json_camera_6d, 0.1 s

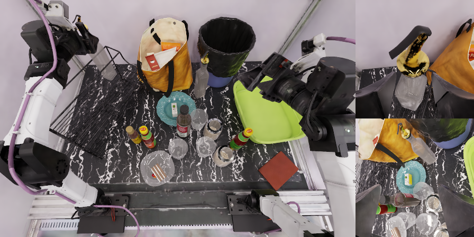R 224 -115 489, -27 -66 71, 86 17 49, 86. L -336 -301 617, 14 -81 56, 99 9 -11, 57. Camera 780, -2 -43 -90
{"right": {"position": [0.224, -0.115, 0.489], "rotation": [0.439, -0.736, -0.515, 0.857, 0.170, 0.487], "gripper": 0.086}, "left": {"position": [-0.336, -0.301, 0.617], "rotation": [-0.040, -0.573, -0.819, 0.989, 0.093, -0.113], "gripper": 0.057}}

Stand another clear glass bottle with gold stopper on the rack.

{"right": {"position": [0.224, -0.115, 0.489], "rotation": [0.439, -0.736, -0.516, 0.857, 0.170, 0.487], "gripper": 0.086}, "left": {"position": [-0.341, -0.287, 0.588], "rotation": [-0.014, -0.538, -0.843, 0.991, 0.108, -0.085], "gripper": 0.057}}
